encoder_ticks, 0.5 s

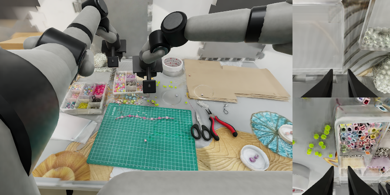R joints -82 21 -77 -89 -40 -23 -61, 531 59 48, 41 4 -91, -7 100 1, 19. L joints -61 8 -10 -43 -123 -76 -27, 678 198 35, 34 2 -94, -6 100 0, 21. Torso joints 400. Base. Camera 66 61 404, 70 0 -72, 0 -100 1
1111,2281,1168,1031,1590,1786,1355,19,1350,2140,1931,1562,650,1182,1743,21,400,0,0,2048

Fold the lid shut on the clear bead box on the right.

1111,2283,1168,1025,1584,1787,1355,20,1349,2140,1937,1563,634,1182,1747,21,400,0,0,2048
